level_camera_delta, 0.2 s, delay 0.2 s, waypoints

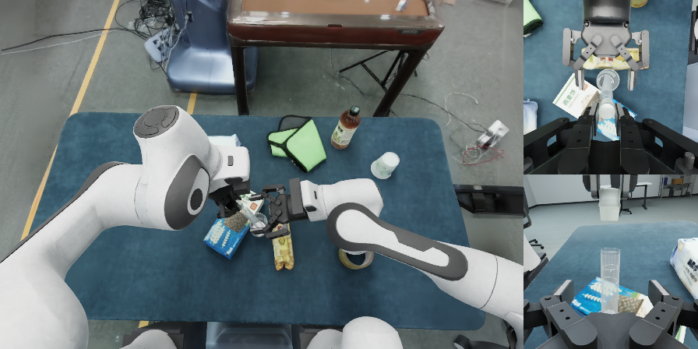R -29 758 195, -94 34 -8, -5 7 100, 85. L -67 652 199, 26 96 -7, 5 -9 -100, 19. Camera 918, 0 92 38, 100 0 0

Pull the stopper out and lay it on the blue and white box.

R500502498497501499501 L500502500500500500482
